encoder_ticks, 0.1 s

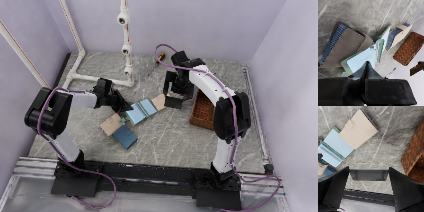R joints 28 109 93 -56 0 33, 353 -99 139, 29 15 -95, -6 -98 -17, 85. L joints -14 97 44 -1 26 -59, 323 120 48, 40 -55 -73, 44 -59 68, 0. Camera -180 -46 910, 52 2 -85, 7 -100 2
2362,3283,3111,1410,2048,2419,85,1887,3155,2546,2038,2340,1379,0

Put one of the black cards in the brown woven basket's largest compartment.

2322,3239,3041,1467,1985,2198,78,1889,3155,2540,2029,2337,1385,0
